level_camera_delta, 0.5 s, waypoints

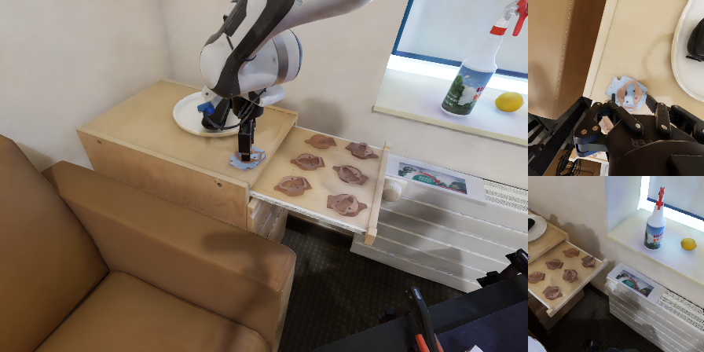R -19 471 608, 1 100 2, 9 -2 100, 72. Camera 492, 3 68 73, 100 -5 0

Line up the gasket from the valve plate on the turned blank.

R500515500500500500501
